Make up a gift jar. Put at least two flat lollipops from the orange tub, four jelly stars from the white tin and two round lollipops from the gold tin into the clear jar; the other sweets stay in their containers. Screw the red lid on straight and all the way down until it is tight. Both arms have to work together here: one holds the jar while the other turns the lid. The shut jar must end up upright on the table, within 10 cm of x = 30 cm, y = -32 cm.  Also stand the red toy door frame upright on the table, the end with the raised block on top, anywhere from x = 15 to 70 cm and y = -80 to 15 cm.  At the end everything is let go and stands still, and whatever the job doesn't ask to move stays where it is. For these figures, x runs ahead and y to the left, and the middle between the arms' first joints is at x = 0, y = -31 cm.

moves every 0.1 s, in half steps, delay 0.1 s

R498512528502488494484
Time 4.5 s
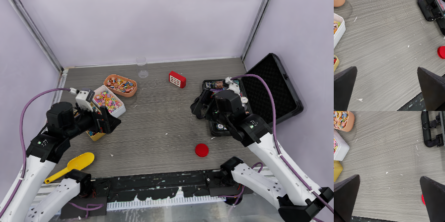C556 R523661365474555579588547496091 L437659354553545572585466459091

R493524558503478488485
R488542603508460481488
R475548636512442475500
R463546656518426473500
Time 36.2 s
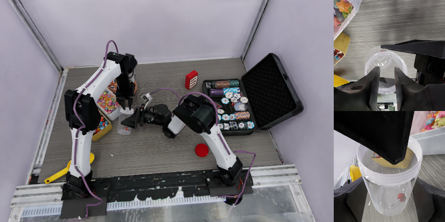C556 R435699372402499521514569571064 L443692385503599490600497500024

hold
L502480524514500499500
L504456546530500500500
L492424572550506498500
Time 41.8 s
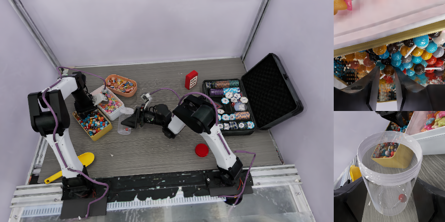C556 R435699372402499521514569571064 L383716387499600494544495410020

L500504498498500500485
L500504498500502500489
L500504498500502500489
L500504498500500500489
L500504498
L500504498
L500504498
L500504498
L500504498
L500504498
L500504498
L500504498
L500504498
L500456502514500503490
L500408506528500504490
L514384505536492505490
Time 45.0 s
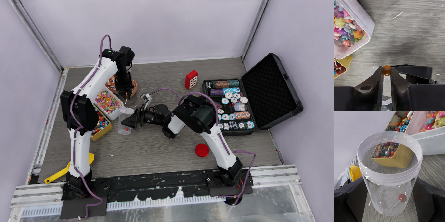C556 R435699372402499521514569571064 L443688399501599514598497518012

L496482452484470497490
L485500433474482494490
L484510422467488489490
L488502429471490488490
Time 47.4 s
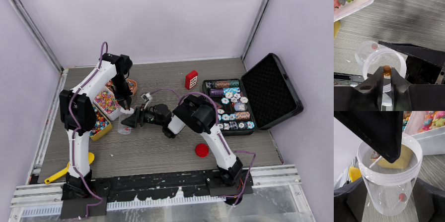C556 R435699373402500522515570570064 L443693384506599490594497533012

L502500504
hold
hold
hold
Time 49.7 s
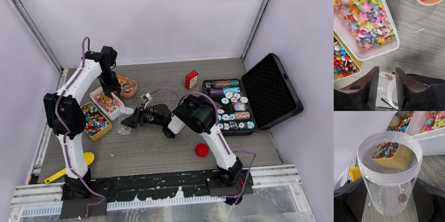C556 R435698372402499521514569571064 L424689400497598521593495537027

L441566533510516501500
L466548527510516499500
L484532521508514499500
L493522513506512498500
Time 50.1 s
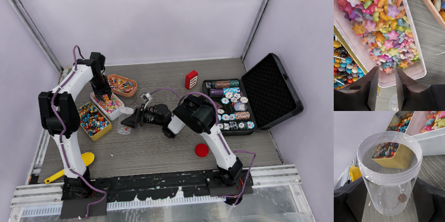C556 R435698372402499521514569571064 L413698403496597523593495535027

L497516508504508498500
L498514504502508498500
L498514500500506498500
L498514498500506500500
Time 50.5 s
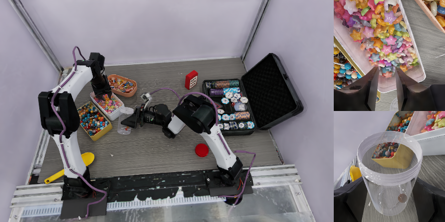C556 R435698372402499521514569571064 L413699405497597526594494533027

L498512498
L498506500
hold
hold
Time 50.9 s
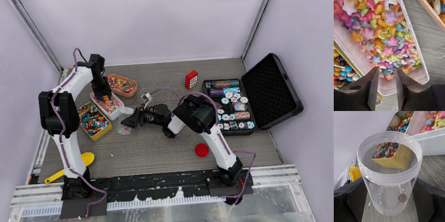C556 R435698372402499521514569571064 L412700405498597525595494531027

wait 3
L502500502504486500500
L504502504510474501500
L504528504504472502500
L503550506498472504500
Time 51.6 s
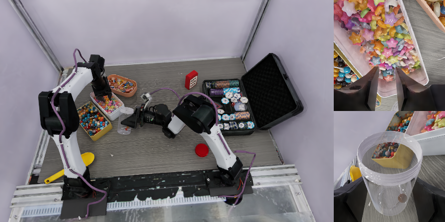C556 R435698372402499521514569571064 L412702405498596526594493534027

L501554510494480505500
L502564506490486505500
L502568500488490505500
L502562498490492505500
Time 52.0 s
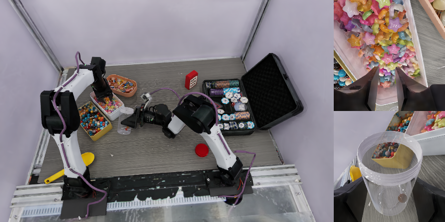C556 R435698372402499521514569571064 L412706406496597525591493541027

L502544498494494505500
L502536496494494505500
L502532496494494505500
L502532494492494505500
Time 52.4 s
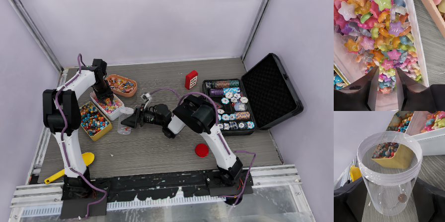C556 R435698372402499521514569571064 L412708406495597524591494542027

L502532494492496505500
L502532494492496505500
L502526494494496505500
L502514498
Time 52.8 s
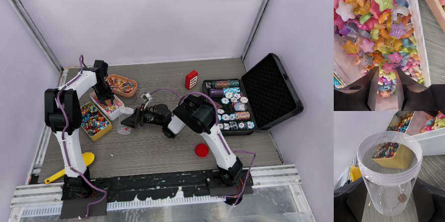C556 R435698372402499521514569571064 L412711406494597523590496543027

hold
hold
hold
hold
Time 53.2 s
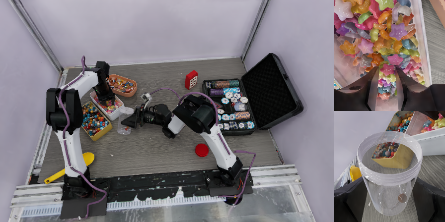C556 R435698372402499521514569571064 L412713405492597521590498544027

L500498500500500500474
L500498500500500500474
L498498500500500500483
L498498500500500498484
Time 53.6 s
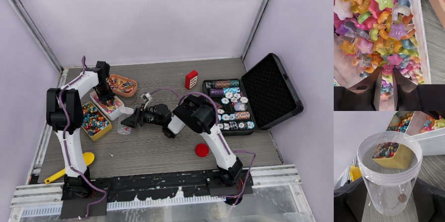C556 R435698372402499521514569571064 L412713405492597521590498545018

L498498500500502500484
hold
L500454502510502499490
L500410504522502498490
L529384494520514496490
L557360485516526495490
L605368470500546496490
L642388461484564499490
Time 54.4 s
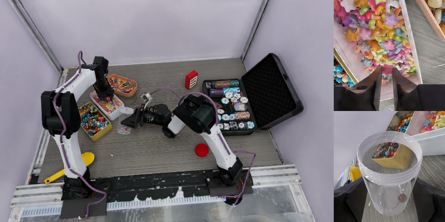C556 R435698372402499521514569571064 L416700405493596528591494541018

L646412452474566500490
L631444440464564501490
L588478435462550503490
L555486438464538503490
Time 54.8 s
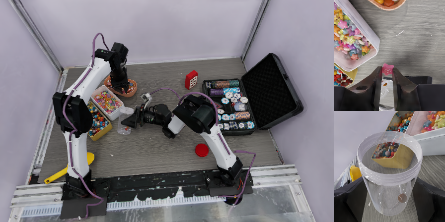C556 R435698372402499521514569571064 L440685405502596527599495512018

L522500432464524501490
L506510428464516499490
L497530417460510499490
L497544413456508496490
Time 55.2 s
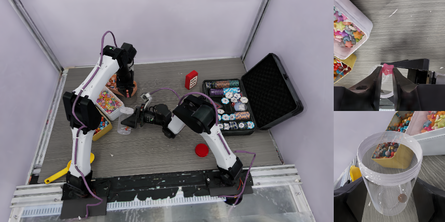C556 R435698372402499521514569571064 L444685399502599514600498503018

L499542420458506497490
L502528432466506493490
L504510454479506492490
L505504466485506493490
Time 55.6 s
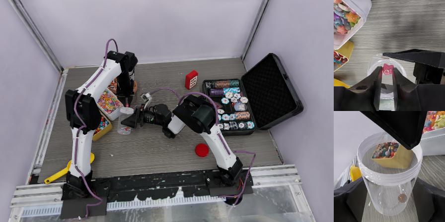C556 R435698372402499521514569571064 L443693389500600496600500502018

L506494478491506493490
L504492480493504493490
L503492482493504493490
L503492482493504493490
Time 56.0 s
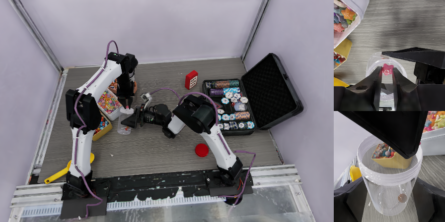C556 R435698372402499521514569571064 L443694388501600493600499502017

L501492482492504495490
L501492486494504498490
L499494490
L498494496
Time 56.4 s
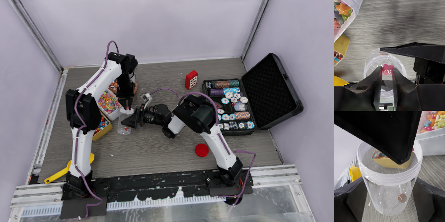C556 R435698372402499521514569571064 L443693386503599490600497500017

L498496500
L500496502
L500496502
L500496502
L500496502
L500496502
L500496502
L500496502
L500496502
L500496502
L500496502502498500514
L500496502502498500510
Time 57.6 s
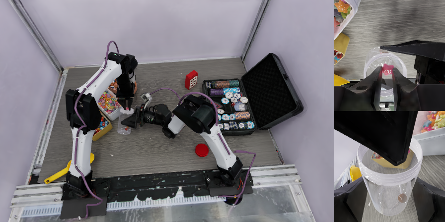C556 R435698372402499521514569571064 L443693385503599489600497499018

L500496502502498500509
hold
hold
hold
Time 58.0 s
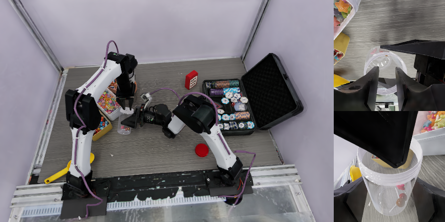C556 R435698372402499521514569571064 L443693385503599489600497499027

L504480530516500499500
L505460557532500499500
L487432589557512495500
L465412610575524490500
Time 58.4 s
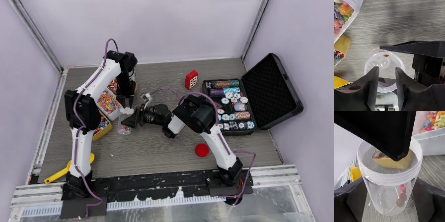C556 R435698372402499521514569571064 L444691386504600492600496499027

L426452616575548488500
L394502622571566490500
L377558626565582493500
L385592635561594491500
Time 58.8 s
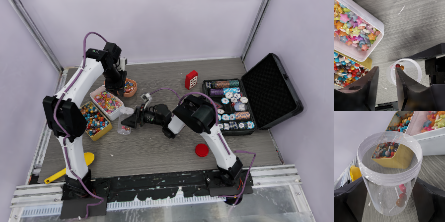C556 R435698372402499521514569571064 L432682398512596524598493481027

L411586631563596489500
L432562623567594487500
L459542605561580489500
L479534585551566490500
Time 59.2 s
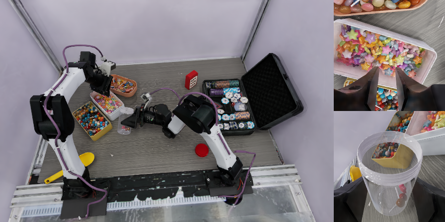C556 R435698372402499521514569571064 L413694410527589537585495448027

L501528560535548493500
L513530541520534496500
L516532527510522497500
L512532519504514496500
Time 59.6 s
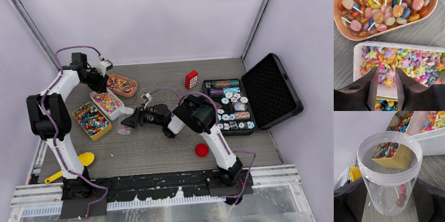C556 R435698372402499521514569571064 L410694417537582544573504432027

L511534517502510496500
L511534517502510496500
L509530513500508496500
L505518508
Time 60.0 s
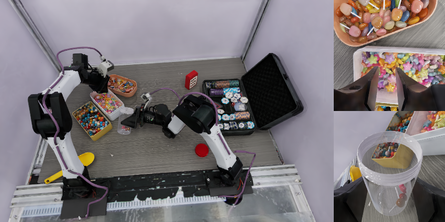C556 R435698372402499521514569571064 L411697418540581544571504429027

L504504504
hold
hold
hold
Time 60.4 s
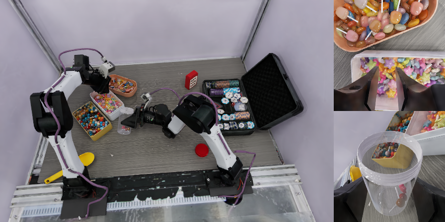C556 R435698372402499521514569571064 L412698419542580543569503428027

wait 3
L496526500494498500500
L496554500488498499500
L496570500486498499500
L498574500484498499500
L498556500488498499500
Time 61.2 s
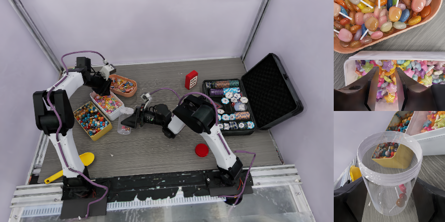C556 R435698372402499521514569571064 L412705419542582539569499428027

L498538500492498499500
L498520502
L498510504
L498506504
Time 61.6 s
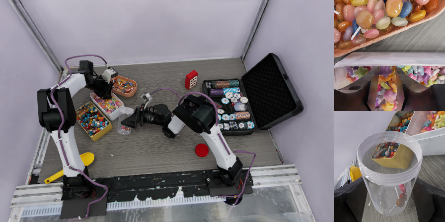C556 R435698372402499521514569571064 L412711418542583536569496428027

L498506502
L498506502
L498506502
L498504502
L498504502
L498504500
hold
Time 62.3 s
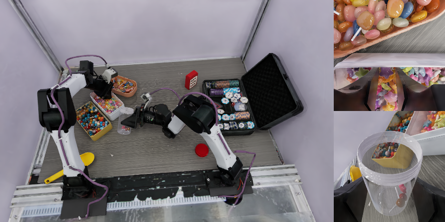C556 R435698372402499521514569571064 L412711419542583536569496428027

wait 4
L498502500500500500473
L498500500500500502473
L500502496498500500483
L500500496498500502483
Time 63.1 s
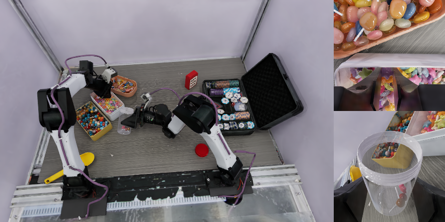C556 R435698372402499521514569571064 L412711419542583537569497428018

L500500496498500502483
L500500496
L500500496
L500500496
L500500496
L498500496
L498500496
L496500496
L498500496
L498500496
hold
L498446500512500501490
L498392502524500502490
L500352498532498503490
L506316500542498501490
L535344485524476502490
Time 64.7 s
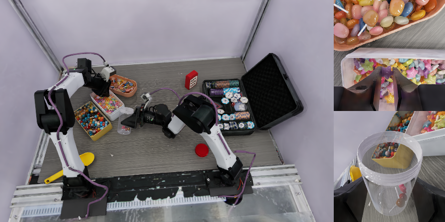C556 R435698372402499521514569571064 L411703418540583540570501429018

L563394467498454502490
L590448449472434502490
L601474440460422501490
L589468441460412501490
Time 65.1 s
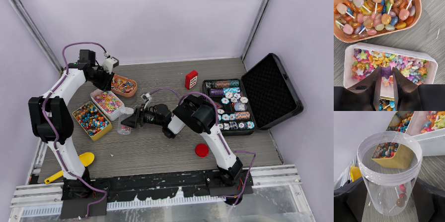C556 R435698372402499521514569571064 L418689415531583546579504438018

L577472444458406501490
L569484441456406500490
L567492437454408502490
L556498434458420503490
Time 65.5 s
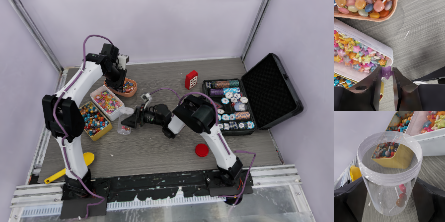C556 R435698372402499521514569571064 L435684407513593533597496475018

L545498435462432503490
L527506434464448501490
L519510435464458501490
L511524433462472497490
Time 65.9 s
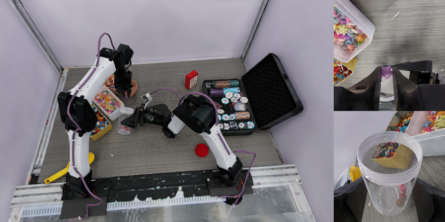C556 R435698372402499521514569571064 L442686399503598518600496503018

L510532431460482495490
L509532437465490491490
L509532441467494489490
L507524460477496490490
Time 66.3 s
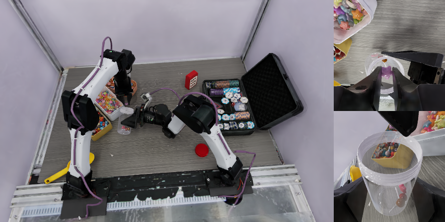C556 R435698372402499521514569571064 L442690389501600499599499515018

L510514477487498491490
L509506489495498494490
L507504493497498494490
L504504494497498494490
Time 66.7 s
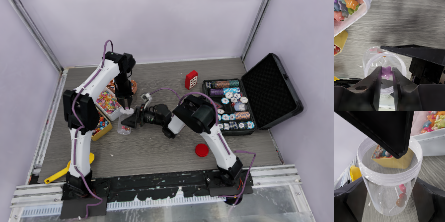C556 R435698372402499521514569571064 L442692386502600492599499516018

L506504495498498494490
L504502496
hold
L503492506
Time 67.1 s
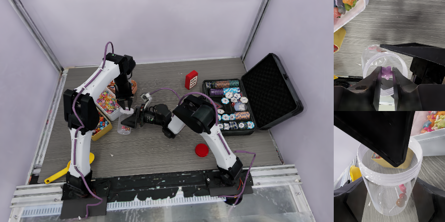C556 R435698372402499521514569571064 L443694384503599489599499516018

L503490508
L502490506
L502490504
L500490502
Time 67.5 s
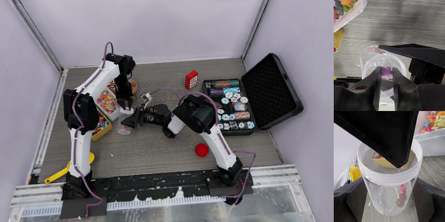C556 R435698372402499521514569571064 L443694384504599489599498517018

L500490502
L500490500
L500492500
L500496500
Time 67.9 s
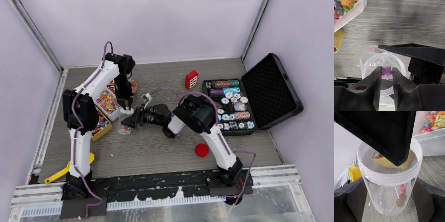C556 R435698372402499521514569571064 L443693385505599490599497517018

hold
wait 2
L500500500500500502514
L500500500500500502509
L500500502500500500508
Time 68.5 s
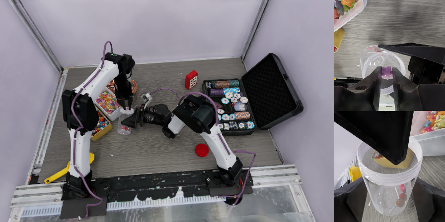C556 R435698372402499521514569571064 L443693385505599491599497517023

hold
hold
hold
hold
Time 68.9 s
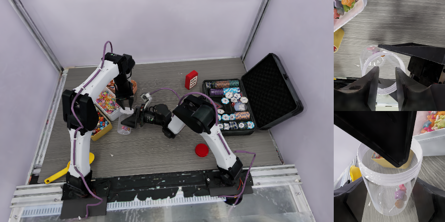C556 R435698372402499521514569571064 L443693385505599491599497517027

L504480526516500503500
L506460551530500506500
L498444578543514510500
L482440593547526516500
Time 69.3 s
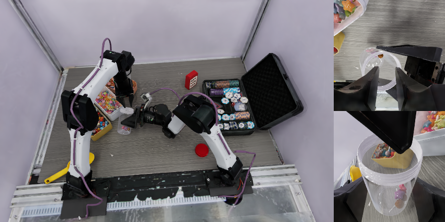C556 R435698372402499521514569571064 L444688389506600499598495517027

L459470581535552519500
L438502569518574524500
L417544553500590528500
L406558551492600529500
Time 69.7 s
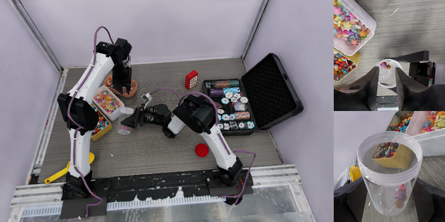C556 R435698372402499521514569571064 L442679399504598518600496500027

L400560550490608529500
L406558547488612527500
L412556545486616525500
L414558543484618525500
